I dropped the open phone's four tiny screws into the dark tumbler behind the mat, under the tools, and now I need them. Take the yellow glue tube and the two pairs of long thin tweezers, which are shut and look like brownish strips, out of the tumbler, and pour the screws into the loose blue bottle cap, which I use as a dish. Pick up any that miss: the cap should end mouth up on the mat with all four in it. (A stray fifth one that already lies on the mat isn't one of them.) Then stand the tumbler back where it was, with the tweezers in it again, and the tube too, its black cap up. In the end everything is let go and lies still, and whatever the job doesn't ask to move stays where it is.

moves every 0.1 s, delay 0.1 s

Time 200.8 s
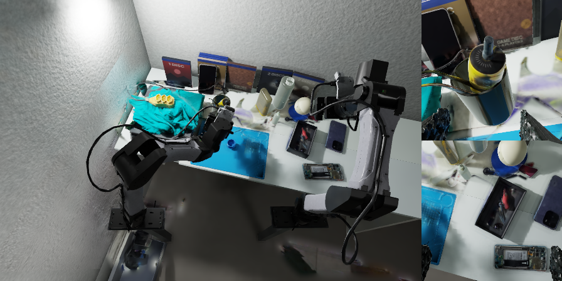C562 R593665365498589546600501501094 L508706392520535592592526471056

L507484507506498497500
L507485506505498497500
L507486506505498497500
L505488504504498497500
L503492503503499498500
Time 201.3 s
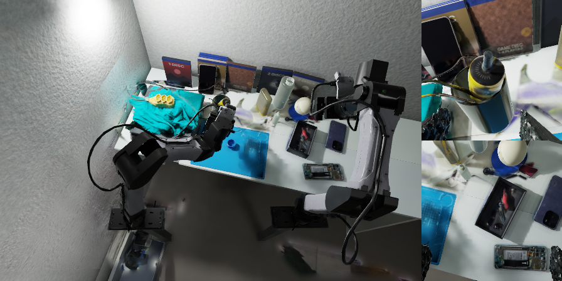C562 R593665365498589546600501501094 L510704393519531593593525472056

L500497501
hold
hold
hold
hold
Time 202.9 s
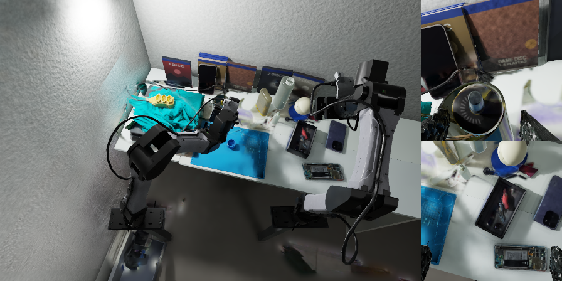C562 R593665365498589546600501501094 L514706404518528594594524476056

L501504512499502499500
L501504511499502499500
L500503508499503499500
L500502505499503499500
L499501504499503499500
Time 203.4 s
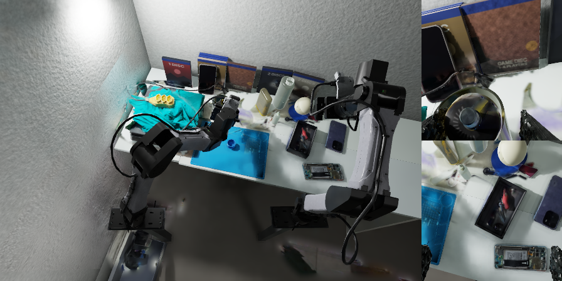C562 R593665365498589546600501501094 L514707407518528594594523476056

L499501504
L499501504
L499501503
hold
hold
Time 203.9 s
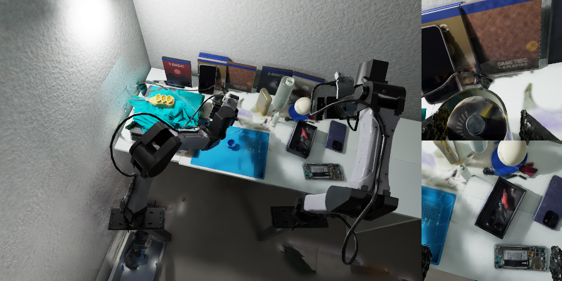C562 R593665365498589546600501501094 L514707408519528594594523474056

hold
hold
hold
hold
L499500500500499500495
L499500500500499500495
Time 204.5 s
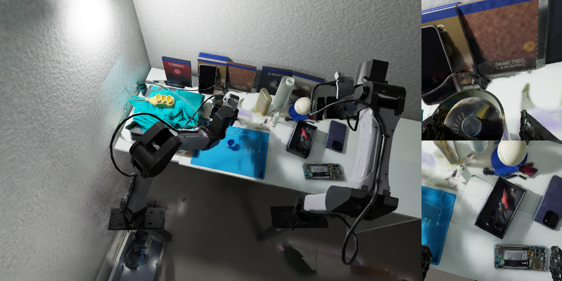C562 R593665365499589546600501501094 L514707408520529594594522473054

L499500500500499500494
L499500500500499500494
L499500500500499500494
L499500500500499500494
L499500500500499500494
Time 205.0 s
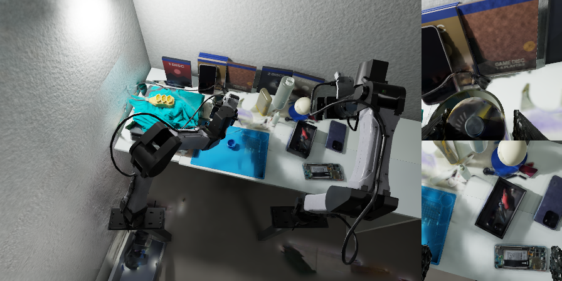C562 R593665365499589546600501501094 L514707408520529594594522473044

L499500500500499500494
L500500500500500500494
L500500500500500500494
L500500500500500500494
L500501500500500500494
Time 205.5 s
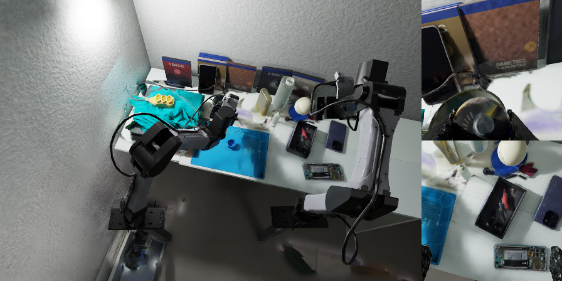C562 R593665365499589546600501501094 L514707408520528594594522473034

L500501500500500500494
L500501500500500500494
L500501500500500500495
L500501500500500500495
L501488498500500500507
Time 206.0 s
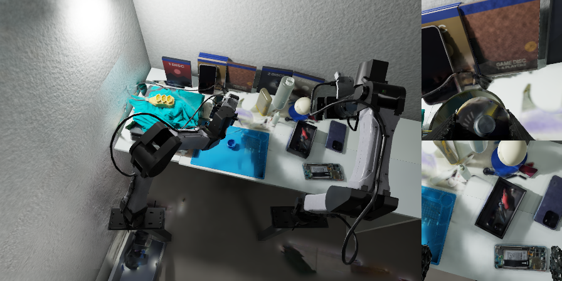C562 R593665365499589546600501501094 L514707408520528594594522473032

L501476496
L501457496
L500438496
L498419495
L497428495502499498500
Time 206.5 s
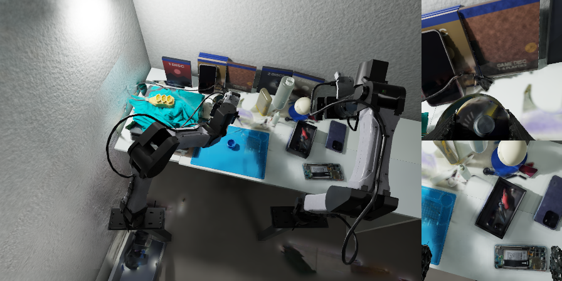C562 R593665365499589546600501501094 L515699409519530593593524473032

L495428493
L491434490
L488429488500499501500
L475434482503499500500
L464442477506499499500
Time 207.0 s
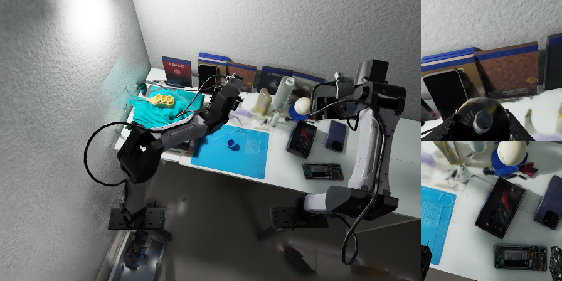C562 R593665365499589546600501501094 L515680409519529594594523474032

L455456474507498500500
L465475479505499502500
L464481483505500502500
L462481482506501501500
L455478476506503500500
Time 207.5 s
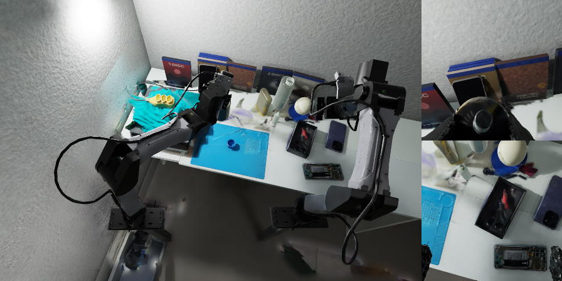C562 R593665365499589546600501501094 L503671402518525595593526475032

L467471480507504497500
L470470479506507496500
L471478476504510498500
L465489471501512500500
L474489477502510500500
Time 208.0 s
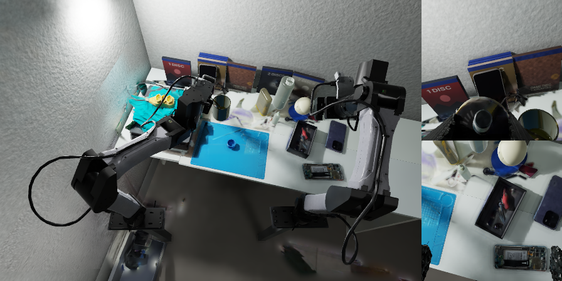C562 R593665365499589546600501501094 L486667395521523595592527473032

L476492475500511501500
L476500472497513502500
L468507467495514503500
L476504472496512503500
L479504471497512502500
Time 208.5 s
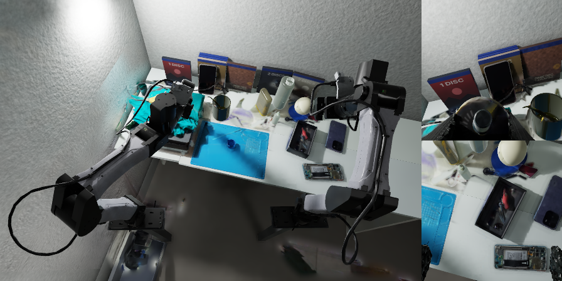C562 R593665365499589546600501501094 L472665389528524593590526466032

L479507469496513501500
L472512467495512501500
L478507471496510500500
L486505473497510500500
L491508475497510500500
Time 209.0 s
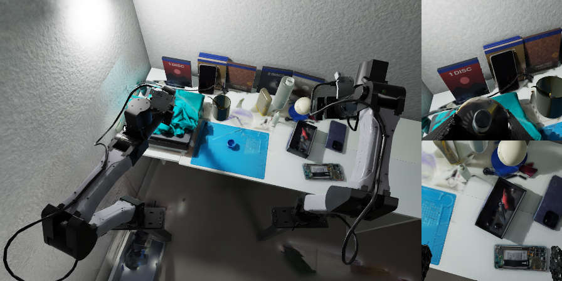C562 R593665365499589546600501501094 L462665382535525590588525459032

L489510476497509500500
L490507477497508499500
L494505479498507499500
L497504481498507499500
L498506482498507500500
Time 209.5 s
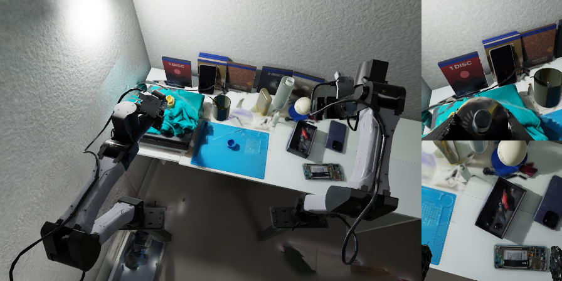C562 R593665365499589546600501501094 L456666378538527588587523456032

L497506483498506500500
L497506483499505500500
L497505483499505500500
L499504485499505500500
L501504487499505500500
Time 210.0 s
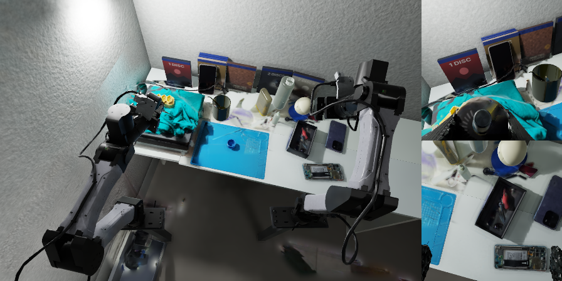C562 R593665365499589546600501501094 L453667376540528588586522454032

L504504488499505500500
L504504488499504500500
L503503489499504500500
L503503489500503500500
L502502491
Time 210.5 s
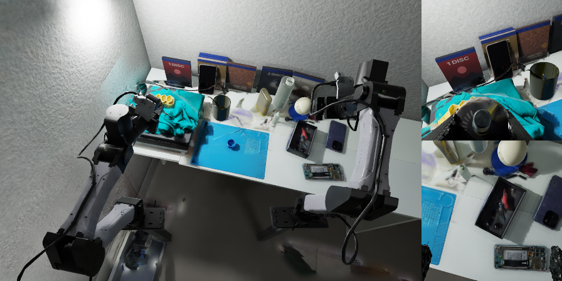C562 R593665365499589546600501501094 L453667375542528586585522452032

L501503494
L501502498
hold
hold
hold
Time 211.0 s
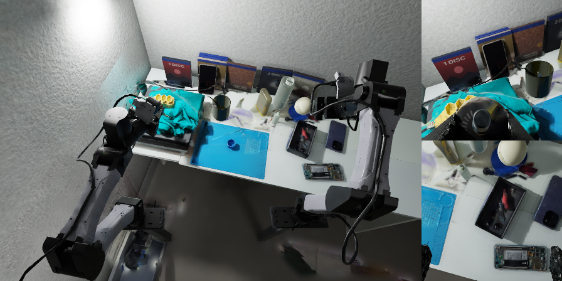C562 R593665365499589546600501501094 L454668373543528586584522451032

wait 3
R487505507502494501500
R475511514504488503500
R473513515505486503500
R466512518507483504500
R462508521510481505500
R465505519510482505500
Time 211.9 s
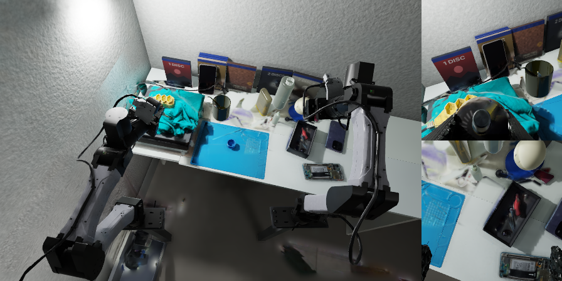C562 R587671369492589546599504511094 L454668373543528586584522451032

R463504520511481505500
R461505521511480506500
R463505519510481505500
R461507520510480506500
R459509522510479506500
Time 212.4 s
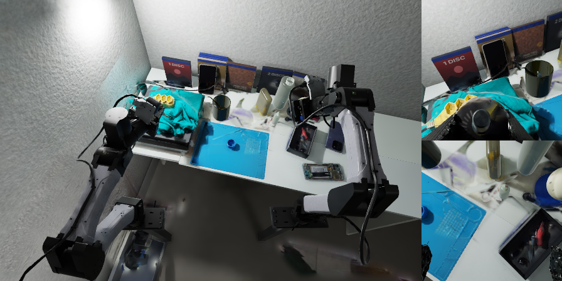C562 R575676376478584549595506532094 L454668373543528586584522451032

R463510520508481505500
R461512521508479505491
R459511522509478506491
R462510519509480506495
R460511519508479506492
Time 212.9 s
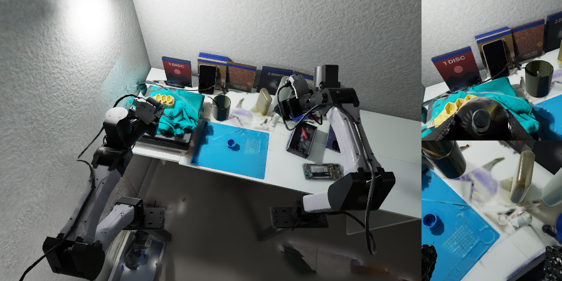C562 R562681384462579549584507553086 L454668373543528586584522451031

R458511520509478506492
R461509518508480506500
R459511517508479507491
R458512517509478507491
R461511515508480506500
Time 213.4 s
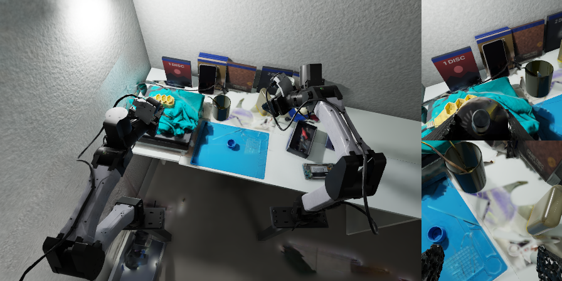C562 R552686391450574546573507568072 L454668373543528586584522451031

R459512515508479506492
R457511516509478507492
R461507514509480507495
R459504516510479507491
R456499519512477508491
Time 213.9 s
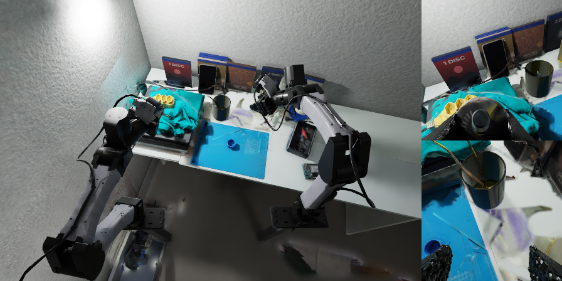C562 R540695397439570537557507582060 L454668373543528586584522451031

R460496518511479508495
R458500516510478508491
R457503515510477508492
R460501513509479508500
R459504512509479508491
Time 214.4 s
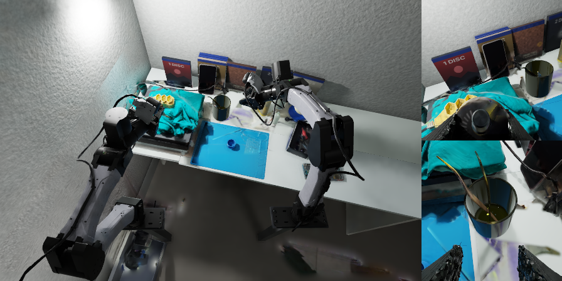C562 R526699407427563527536501593045 L454668373543528586584522451031

R461504509508479508491
R462503510508480508495
R471501504506484506500
R475501500504486506492
R477500498503487505492
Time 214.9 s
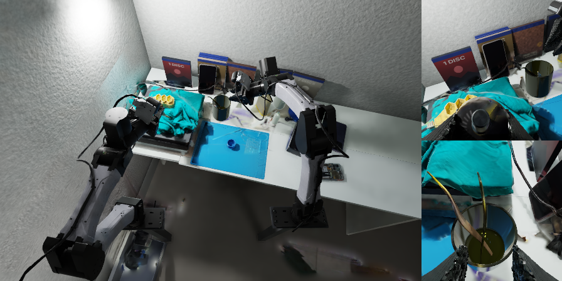C562 R517702412421558520520494598033 L454668373543528586584522451031

R477502499502487505495
R478505496500488504500
R481507493499489504500
R483506492498490504500
R484505492498490504500
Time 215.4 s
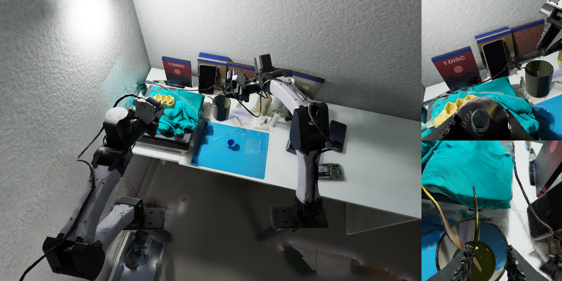C562 R512703416418556516512489599029 L454668373543528586584522451031

R484505493498490504500
R484505492498490503500
R486504491497492503500
R489504489496493503500
R491503488496494503500
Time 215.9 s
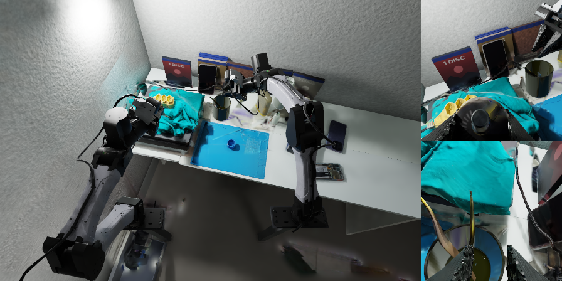C562 R510704417417554513507487599029 L454668373543528586584522451031

R491503489496495503500
R491503490496495503500
R491503490496495503500
R492503491497496502500
R495502493498497501500
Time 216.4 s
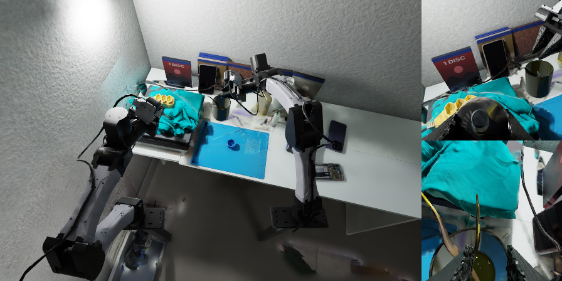C562 R508705415416553509504490599029 L454668373543528586584522451031

R498500496
hold
hold
hold
R501500502
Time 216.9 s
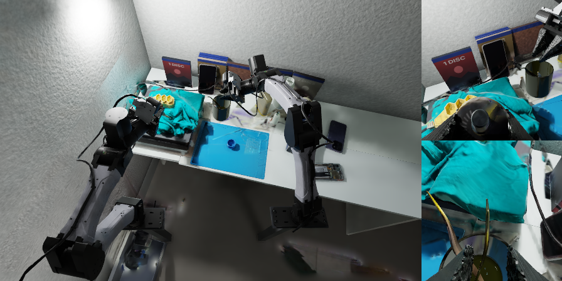C562 R507704414415553507502490600029 L454668373543528586584522451031

R501500502
R501500502
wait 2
R491503499500500501500
R483505498500499501500
R478507497
R478507498500499501500
